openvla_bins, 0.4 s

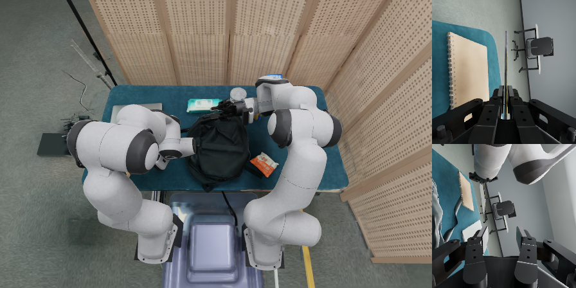R -10 -155 1118, -98 18 -8, -6 -65 -76, 40. L -406 58 1099, -94 15 30, -33 -57 -75, 5. Camera 1134, -1 -46 -89

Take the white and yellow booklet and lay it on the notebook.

128 128 128 128 128 127 121 105 144 148 127 122 110 0
